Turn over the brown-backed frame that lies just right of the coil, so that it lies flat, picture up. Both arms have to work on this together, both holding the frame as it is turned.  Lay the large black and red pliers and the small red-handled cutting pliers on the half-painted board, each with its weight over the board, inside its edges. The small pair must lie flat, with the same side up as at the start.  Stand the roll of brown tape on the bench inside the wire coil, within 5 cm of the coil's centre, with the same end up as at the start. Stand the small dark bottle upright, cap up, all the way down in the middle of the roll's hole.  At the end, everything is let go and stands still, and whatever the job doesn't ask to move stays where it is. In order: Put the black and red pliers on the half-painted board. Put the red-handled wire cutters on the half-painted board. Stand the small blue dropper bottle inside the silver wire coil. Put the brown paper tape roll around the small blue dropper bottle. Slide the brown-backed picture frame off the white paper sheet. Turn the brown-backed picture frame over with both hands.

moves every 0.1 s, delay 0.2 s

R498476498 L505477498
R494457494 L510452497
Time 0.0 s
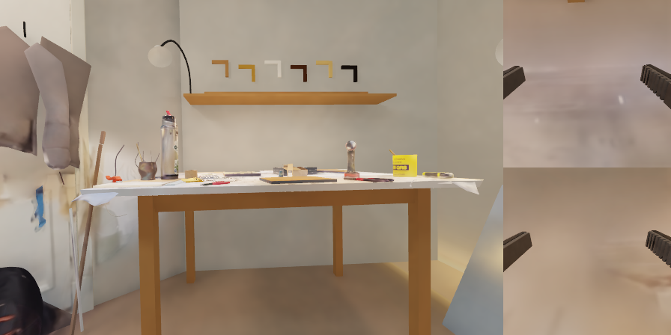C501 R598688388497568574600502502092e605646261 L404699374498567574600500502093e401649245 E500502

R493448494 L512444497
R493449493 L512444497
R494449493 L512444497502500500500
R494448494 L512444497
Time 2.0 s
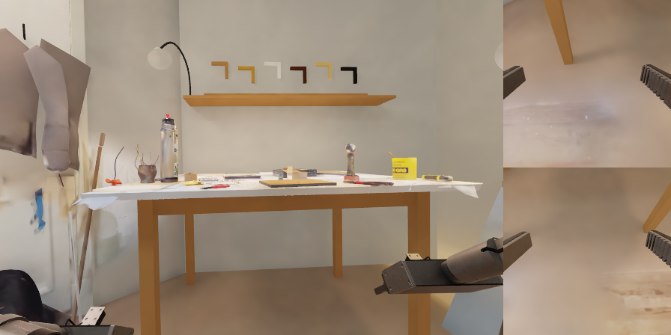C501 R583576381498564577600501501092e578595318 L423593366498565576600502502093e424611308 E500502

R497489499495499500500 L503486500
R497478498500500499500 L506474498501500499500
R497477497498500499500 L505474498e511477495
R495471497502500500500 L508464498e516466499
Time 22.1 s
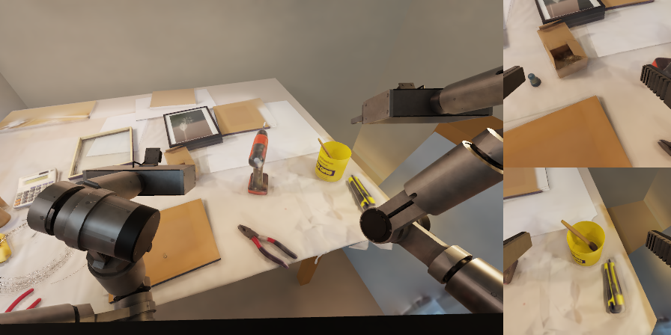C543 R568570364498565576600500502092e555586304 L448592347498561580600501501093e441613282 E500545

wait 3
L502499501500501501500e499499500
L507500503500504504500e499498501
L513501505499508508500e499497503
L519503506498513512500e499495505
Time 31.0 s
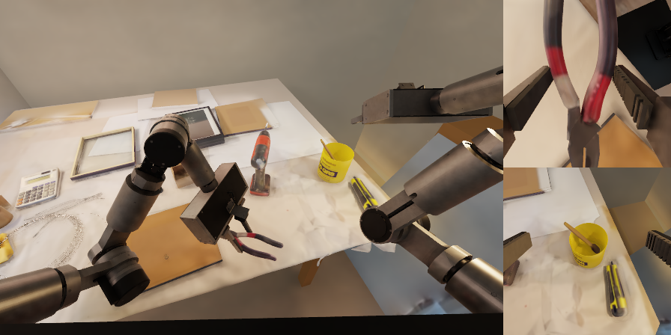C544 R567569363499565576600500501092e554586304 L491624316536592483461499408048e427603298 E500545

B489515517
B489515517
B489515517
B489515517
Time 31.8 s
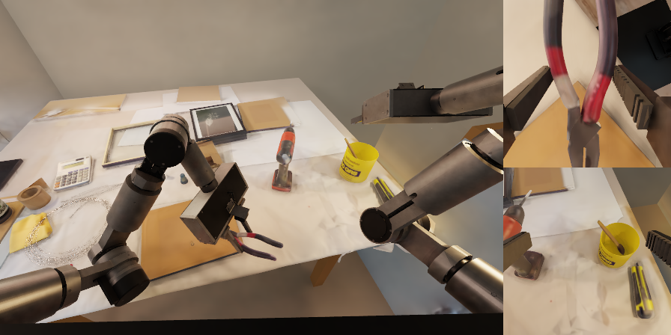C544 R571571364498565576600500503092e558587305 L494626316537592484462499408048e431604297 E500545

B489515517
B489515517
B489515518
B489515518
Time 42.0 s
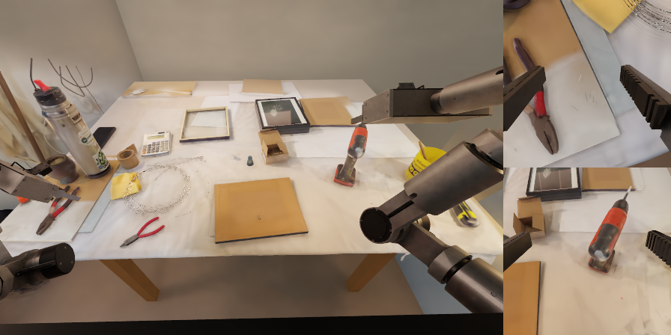C543 R570570364498565576600500503092e558587305 L372620348510591541591509459060e384609289 E500545

L569522470495519501500e485511481
L566526459492519499500e487509483
L556526454490517499500e489507485
L541521458491513499500e492504489
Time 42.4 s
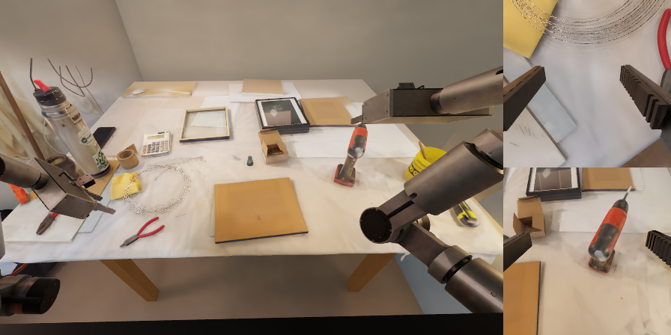C543 R570570364498565576600500503092e558587305 L399627341516593533578509437060e378614282 E500545

L524512472494508499500e495503492
L508504489498503499500e498500497
L501500498
hold
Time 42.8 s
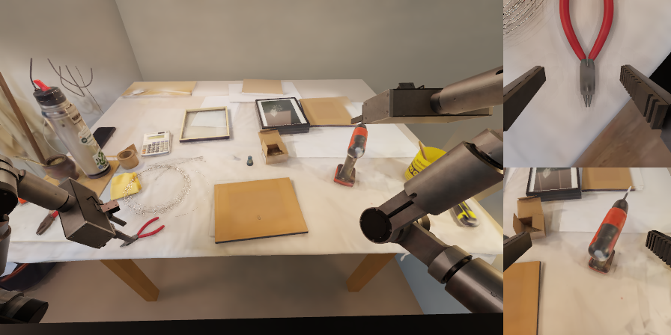C543 R570570364498565576600500503092e558587305 L414635327523595520567500425060e375616278 E500545

hold
hold
L501500500500499501470
L501502500500499501470
L501503499500499500479
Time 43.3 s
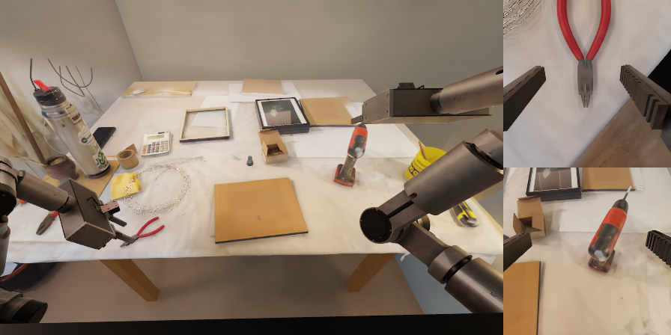C543 R570570364498565576600500503092e558587305 L414635327523595520567500425055e375617277 E500545

L501503499500499500492
L501503500
L501502500
L501502499
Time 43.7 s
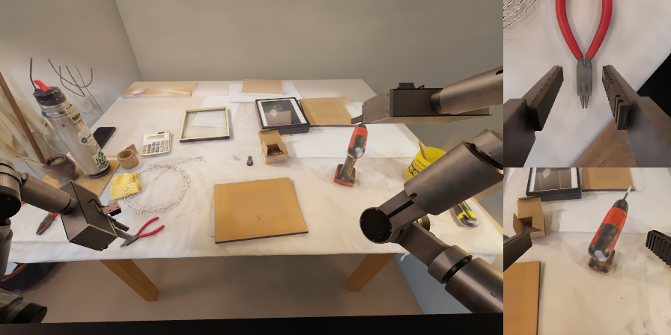C543 R570570364498565576600500503092e558587305 L414636327522595520568500426031e375617277 E500545

L501502499
L501502500
L501503500
L500503500
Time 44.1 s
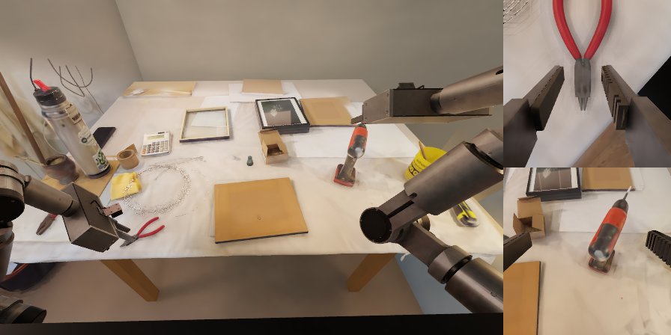C543 R570570364498565576600500503092e558587305 L415638326522595520568500426030e375618276 E500545

L500503500
L500502500
L500503500
L500503500
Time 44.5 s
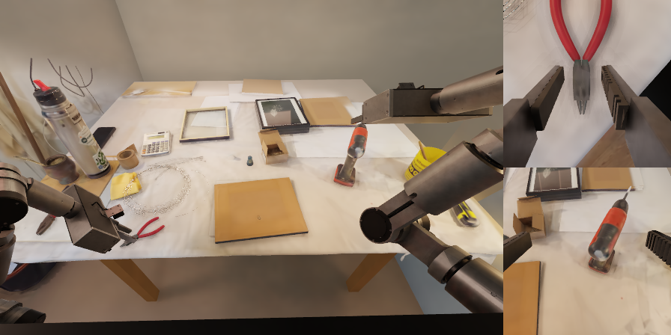C543 R570570364498565576600500503092e558587305 L415639326522595521567500426030e375619274 E500545

L500503500
L501503500e505503498
L501503500e505503498
L501503500
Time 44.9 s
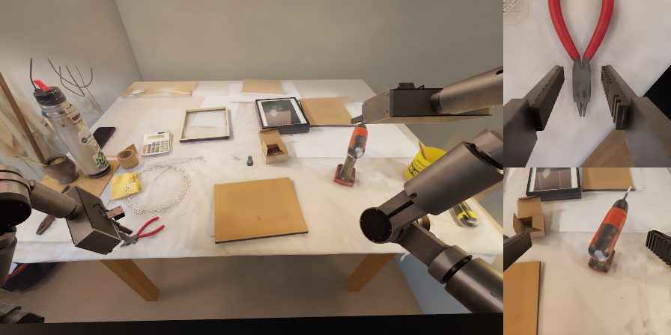C543 R570570364498565576600500503092e558587305 L415641327522595521567500426030e375619273 E500545

L500502500
L500502500
L500502500
L500502499
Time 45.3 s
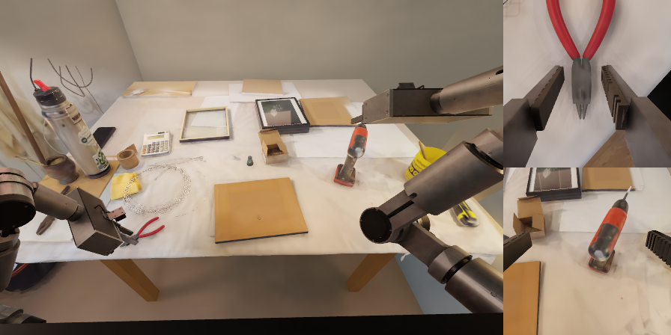C543 R570570364498565576600500503092e558587305 L415642327522595521567500426030e376620272 E500545

L500503499
hold
hold
hold
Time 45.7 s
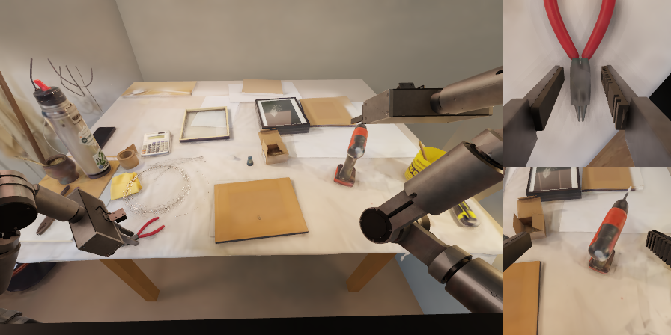C543 R570570364498565576600500503092e558587305 L415643326522595521567500426030e376621271 E500545

hold
L500498499
L500497499
L500498500
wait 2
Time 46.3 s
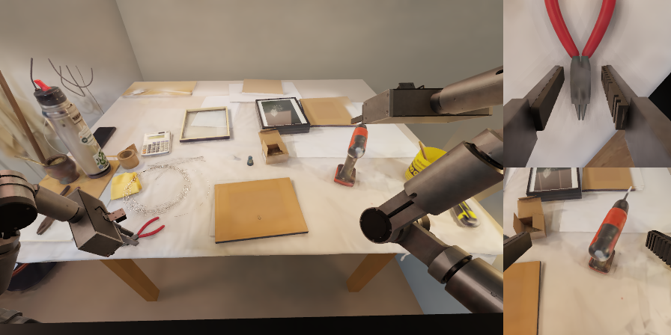C543 R570570364498565576600500503092e558587305 L415643326522595521568500426030e376621271 E500545

L500499499500500500470
L500499499500500500470
L500499500500500500480
L500499501500500500485
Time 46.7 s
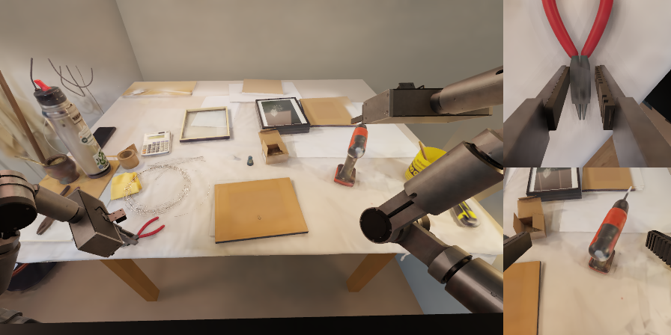C543 R570570364498565576600500503092e558587305 L415643326522595520567500426018e376621272 E500545

L500499500500500500485
L500499500500500500485
L500487500
L500474500
L493475503502494499490
L485482505503488498490
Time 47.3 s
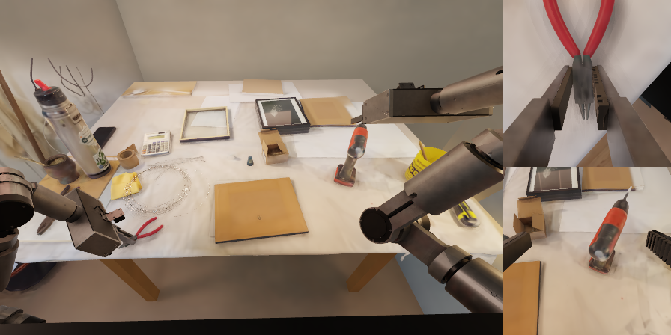C543 R570570364498565576600500503092e558587305 L415640325522596520568500426016e376620273 E500545

L482486505503486497490
L482486506504486497490
L482486506504485498490
L482486505503485498490
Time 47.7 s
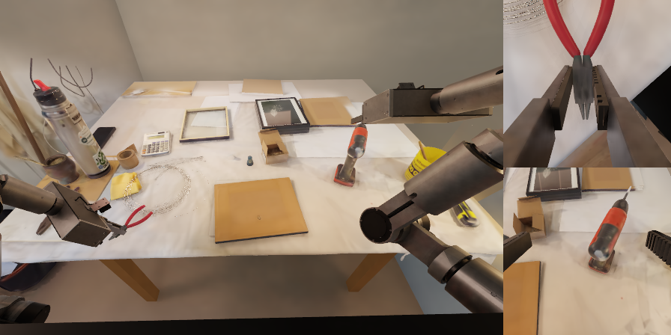C543 R570570364498565576600500503092e558587305 L409632328521594528579500438016e376618276 E500545

L482486505503486498490
L482486505503486498490
L490491503502492498490
L498496501
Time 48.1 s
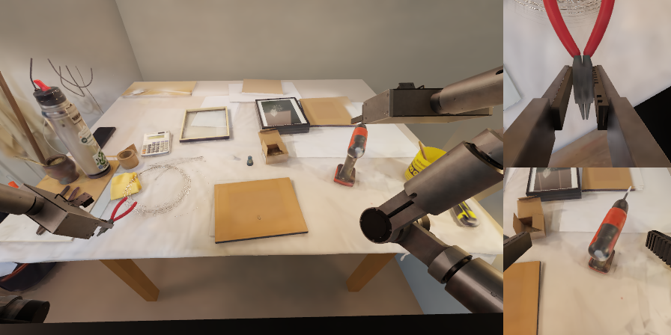C543 R570570364498565576600500503092e558587305 L402627329517592536590500457016e375618275 E500545

hold
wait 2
L495500502500499501490e498498499
L482503508498496501490e493496498
L464507514496493502490e486494496
